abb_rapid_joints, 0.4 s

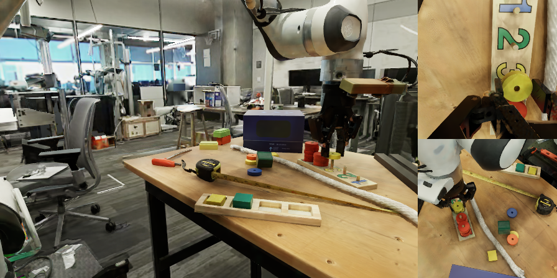R joints 2 34 -4 -89 4 121 -70, 696 -12 57, -1 0 -100, -92 40 1, 36. Camera 63 -305 233, 62 75 -21, 77 -64 -2
MoveAbsJ [1.9,34.0,-3.8,-88.7,3.6,121.4,-69.9], vmax, fine, tool0;
g_MoveTo 35.7;

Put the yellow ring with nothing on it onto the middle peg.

MoveAbsJ [1.9,34.4,-3.8,-89.1,3.7,122.8,-70.0], vmax, fine, tool0;
g_MoveTo 0.0;
